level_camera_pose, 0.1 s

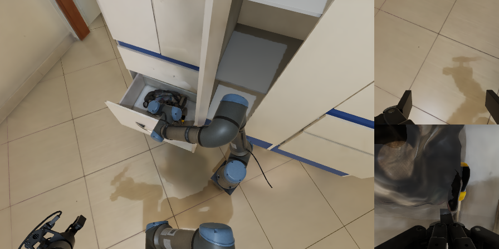R -72 1206 559, 40 91 11, 91 -38 -16, 1. L -462 827 -78, -38 87 31, 65 1 76, 88. Camera 1301, 0 91 41, 100 0 0
R482801390540591511591462484001 L384707230462587531565501576088

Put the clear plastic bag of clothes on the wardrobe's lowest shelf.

R482801391541591513591462483000
